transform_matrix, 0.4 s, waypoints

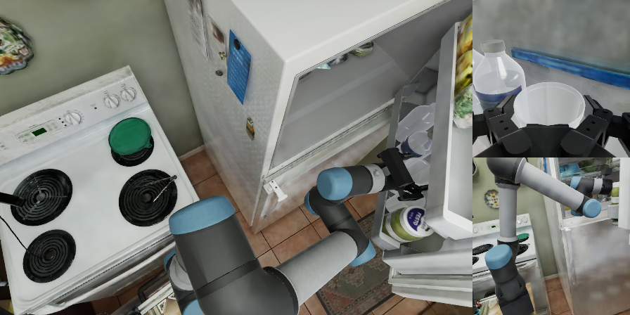R 675 -188 398, 79 -57 -24, -58 -81 0, 83. Camera 152 13 1058, 30 28 -91, 67 -74 0
matrix: 0.197 -0.583 0.788 0.675 -0.141 -0.813 -0.566 -0.188 0.970 0.000 -0.242 0.398; gripper: 0.083

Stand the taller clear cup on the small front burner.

matrix: 0.192 -0.590 0.784 0.675 -0.141 -0.808 -0.573 -0.188 0.971 0.000 -0.238 0.399; gripper: 0.043
